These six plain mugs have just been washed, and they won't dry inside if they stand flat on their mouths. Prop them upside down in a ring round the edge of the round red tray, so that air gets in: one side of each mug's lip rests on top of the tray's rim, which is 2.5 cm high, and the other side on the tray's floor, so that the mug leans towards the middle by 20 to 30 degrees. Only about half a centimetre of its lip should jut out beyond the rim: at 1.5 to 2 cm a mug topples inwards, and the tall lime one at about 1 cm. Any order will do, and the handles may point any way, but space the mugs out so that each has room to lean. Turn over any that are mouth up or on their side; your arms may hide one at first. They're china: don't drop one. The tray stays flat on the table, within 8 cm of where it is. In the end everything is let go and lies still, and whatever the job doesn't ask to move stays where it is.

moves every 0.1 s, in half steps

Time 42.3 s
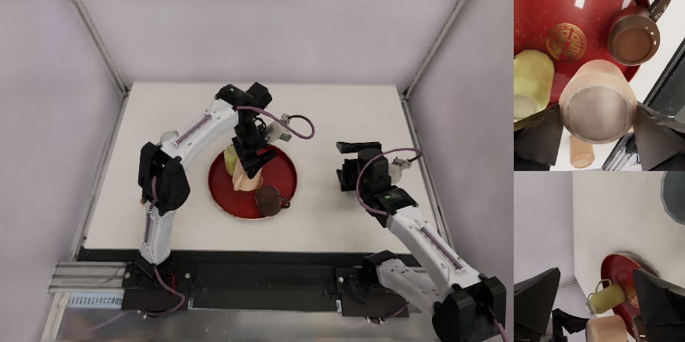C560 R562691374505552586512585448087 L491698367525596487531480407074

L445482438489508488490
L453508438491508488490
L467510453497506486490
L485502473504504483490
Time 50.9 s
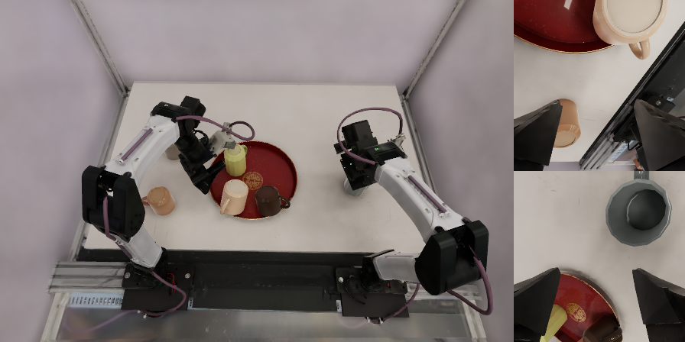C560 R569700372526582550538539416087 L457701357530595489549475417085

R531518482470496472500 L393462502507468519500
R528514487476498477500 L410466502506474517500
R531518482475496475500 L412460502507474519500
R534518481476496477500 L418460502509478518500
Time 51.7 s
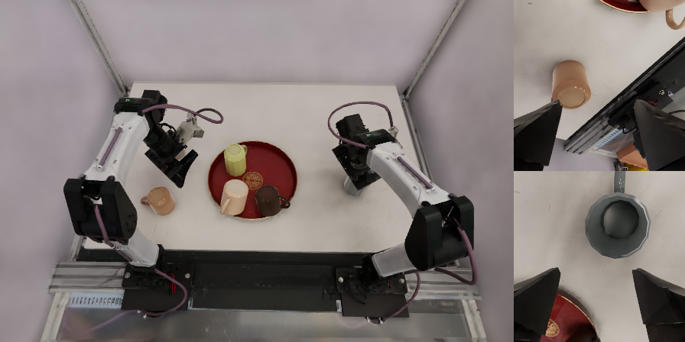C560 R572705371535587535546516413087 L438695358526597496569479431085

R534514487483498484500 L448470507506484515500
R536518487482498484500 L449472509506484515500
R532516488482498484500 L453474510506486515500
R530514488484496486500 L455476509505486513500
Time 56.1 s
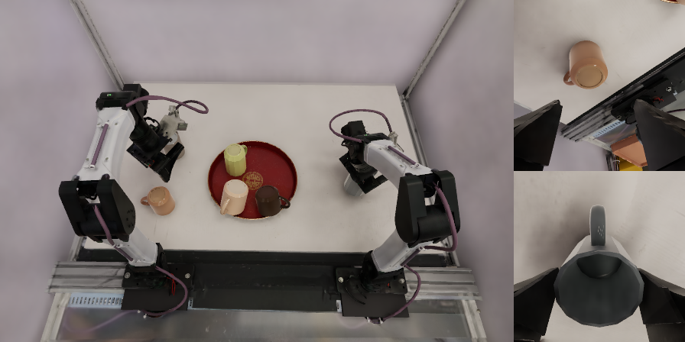C560 R584721373545586522545499411087 L428692360519598500578485440086

R499508494
R499508494
R497506497
R496502499
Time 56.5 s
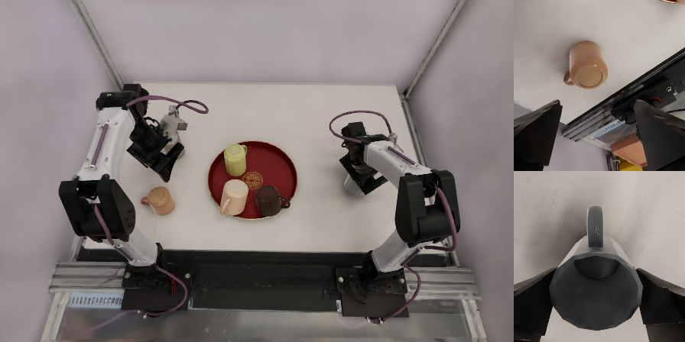C560 R584722372545587522545499411087 L428692360519598500578485440086

hold
hold
hold
hold
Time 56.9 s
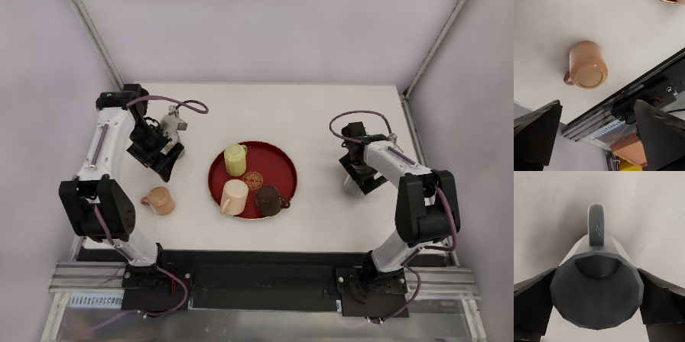C560 R584722372545587522545499411087 L428692360519598500578485440086

hold
R500500498500500500463
R500500498500500500463
R500500500500500500473
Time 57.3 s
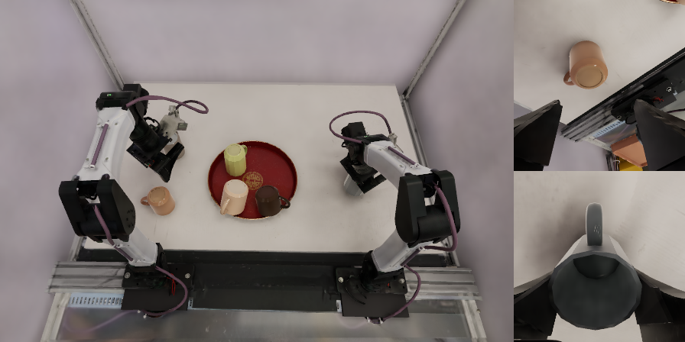C560 R584722372545587522545499411075 L428692360519598500578485440086

R500500500500500500475
R500500500500500500475
R500500500500500500475
R497470505507500504490
R492440510512500507490
R489414515519498510490
R479414516530498519490
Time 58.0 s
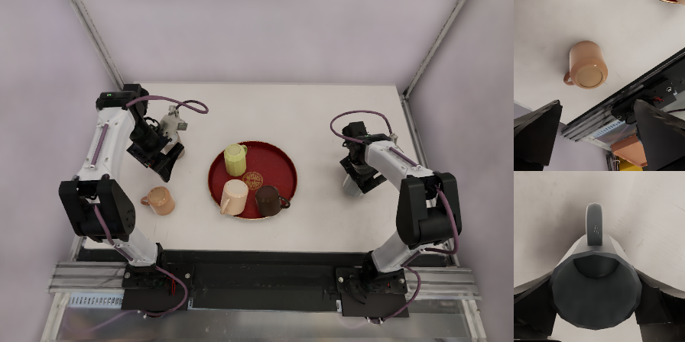C560 R583720371542588522546501411075 L428692360519598500578485440086

R470422520540498529490
R461436518546496536490
R456452515547494540490
R453456518545492538490 L529498501511496493500
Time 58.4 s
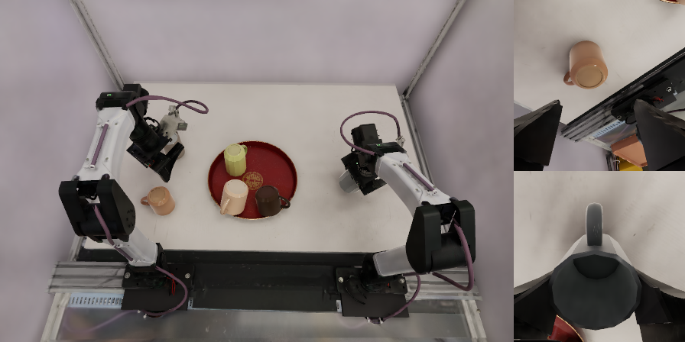C560 R578714369528589536546520414075 L428692360519598500578485440086

R450450531547492538490 L560496501519492487500
R454444538546492534490 L572494500525490483500
R451436541550492535490 L586490497529484476500
R446430538553490538490 L583484504533478469500
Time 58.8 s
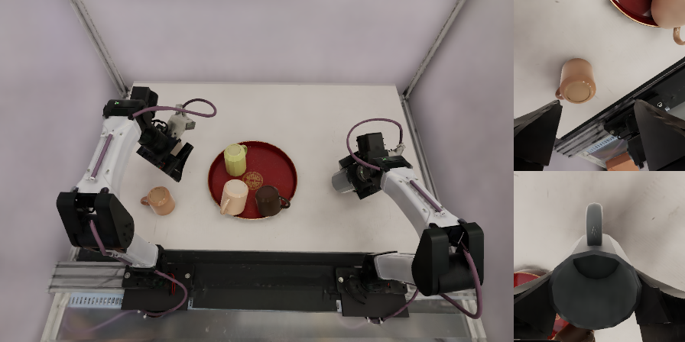C560 R573713368515588546546535418075 L436692360524597509579486440086

R437420537556486542490 L582488508533476461500
R429410539559482545490 L581486510532476457500
R425402540559480545490 L578482515531480453500
R421398539561478546490 L574480516533482450500
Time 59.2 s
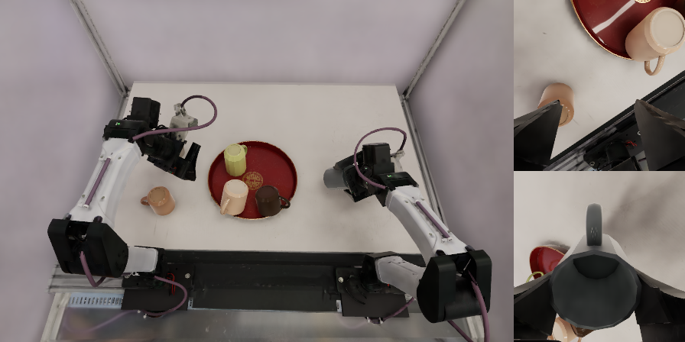C560 R565709368496579561543557430075 L448691360539588528583480447086

R421394537561476546490 L572478517532488447500
R420390535561474546490 L570474517531490445500
R416384534561472546490 L567470520531494445500
R413378530563468546490 L563466521533496444500
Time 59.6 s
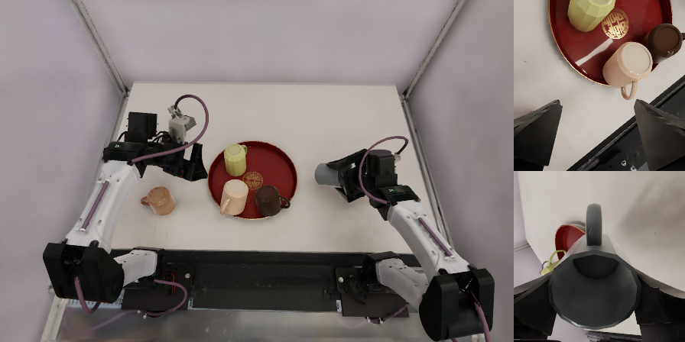C560 R557704368478567571538573443075 L456690361556572541579467449086

R412374526563466546490 L563466519533502444500
R411370523565464545490 L564462517533506444500
R413372522563462544490 L570458515533512444500
R414376520563460544490 L571454513533516444500
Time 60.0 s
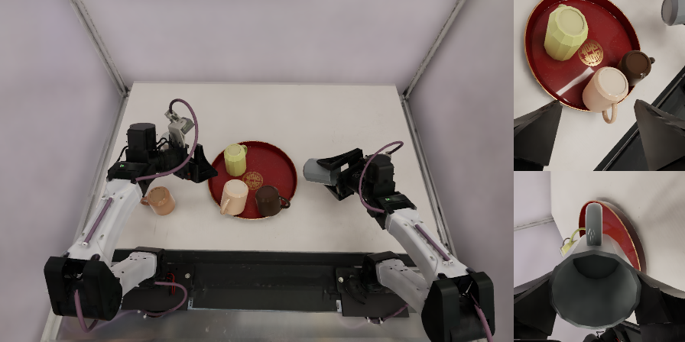C560 R548700369460551576531586459075 L464689362572552547569454444086

R418374517562458542490 L573458512532520447500
R419374512564458542490 L577460511530524447500
R421370506566456539490 L582458508528530449500
R421366499569454538490 L584458506529534451500
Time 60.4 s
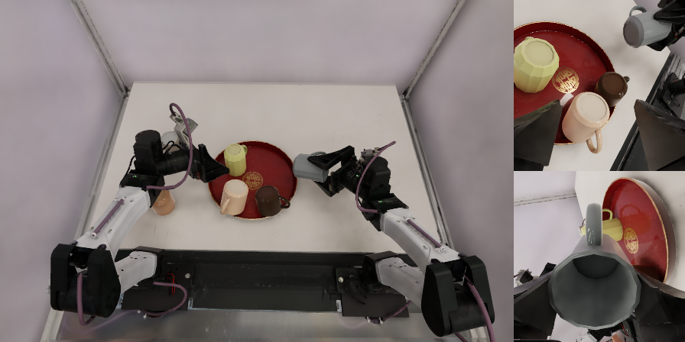C560 R540696370445537575524593472075 L473688363584532544554446436086

R427364496571452536490 L589454500529536453500
R430364491573452535490 L591450493532538455500
R435368488570452532490 L588444490531538459500
R442374484565456529490 L578442489530534464500
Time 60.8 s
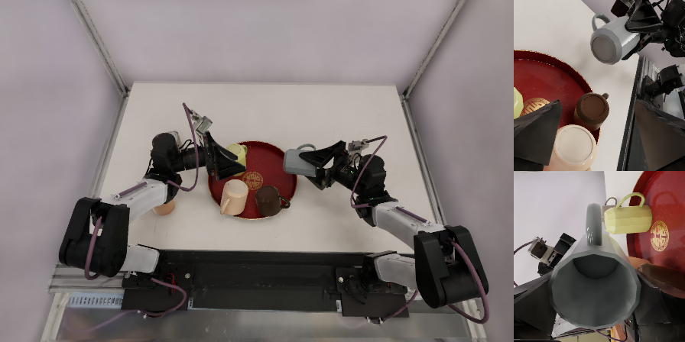C560 R531690372428516568515599492075 L489687365596510526527441424086

R452380481562462524490 L563442488527528468500
R462386481555470521490 L545440491527518475500
R469394483552474518490 L538442496523514478500
R474402486548478517490 L532450498520510481500
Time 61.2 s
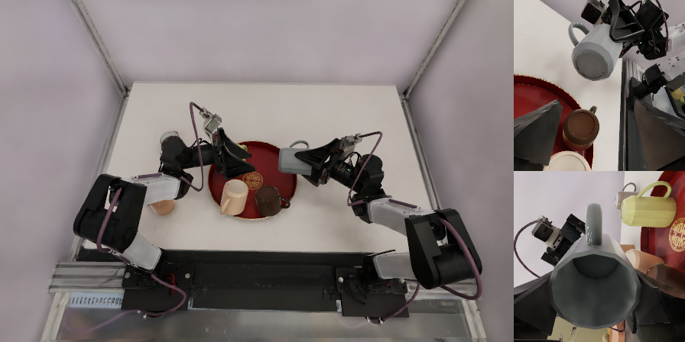C560 R527687370421505560510599504075 L496683364599499515512444418086

R477410489543480514490 L531462500514510484500
R479414491540482512490 L527472501511508485500
R480414493538484513490 L523474500509506487500
R480414495538484513490 L521474501509506487500
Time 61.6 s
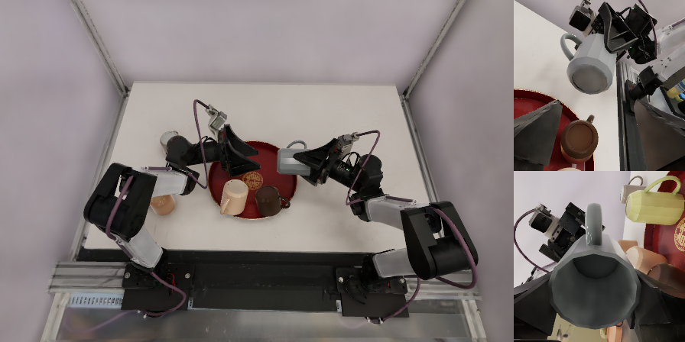C560 R526686370418502557508599508075 L500681364599495510506446416086

R481414497538484513490 L520474499507506488500
R481416497538486513490 L520476499507506488500
R483416496538488513490 L516480498506504490500
R486418495536490512490 L510480498506500492500
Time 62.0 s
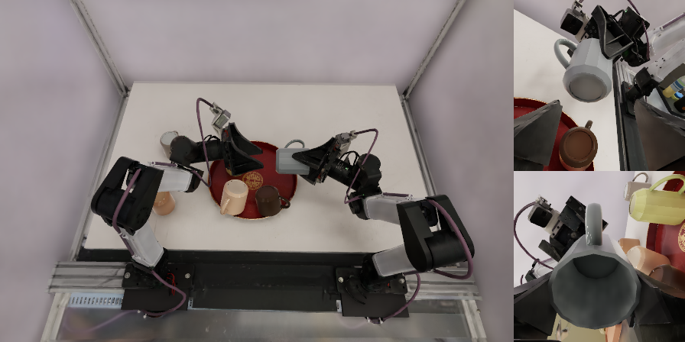C560 R525686370416500554506599510075 L502681365599492506501446416086

R488418495534490512490 L506480499506498492500
R489420497532492511490 L504482499507498494500
R489422499532492511490 L504482499505498495500
R491428498529494509490 L504484499505498495500
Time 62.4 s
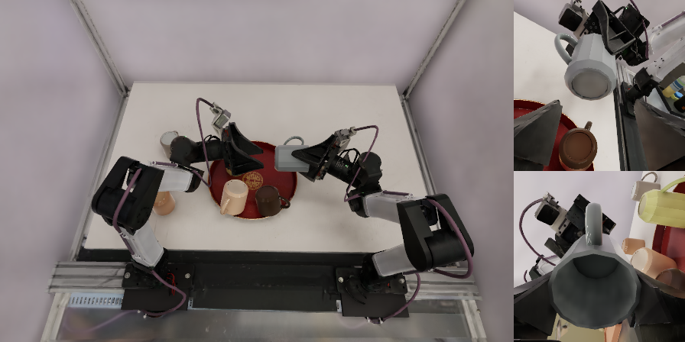C560 R524681370415495552504599516075 L502680364599491506500447415086

R495446495525496508490 L504486499505498495500
R499468494516498504490 L502488501503496495500
R501482496511500503490 L501490504
R501490498506502500490 L500494506
